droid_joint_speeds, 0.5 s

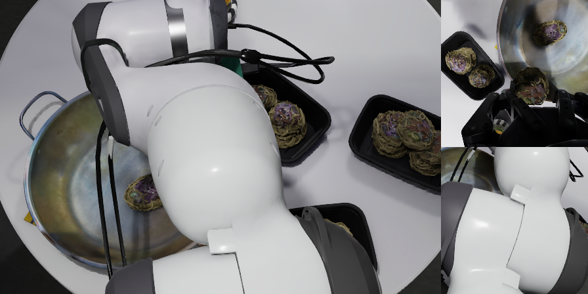R joints -22 42 0 -80 0 121 0, 678 -276 167, 0 0 -100, 37 93 0, 59. Camera 141 -13 1105, 40 -25 -88, -53 -85 0

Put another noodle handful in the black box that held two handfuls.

[0.01, 0.00, 0.00, -0.01, 0.00, 0.01, 0.00, 0.78]
